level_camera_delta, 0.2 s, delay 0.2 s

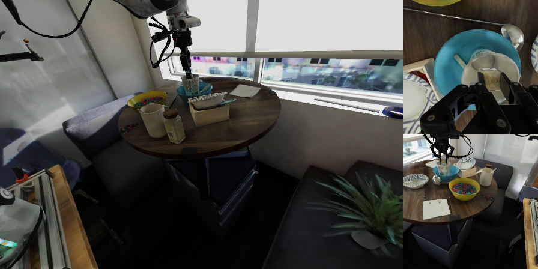R -81 173 693, 0 100 0, 5 0 100, 29. Camera 301, -7 60 79, 99 11 0

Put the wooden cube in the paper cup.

R503537500500501500471
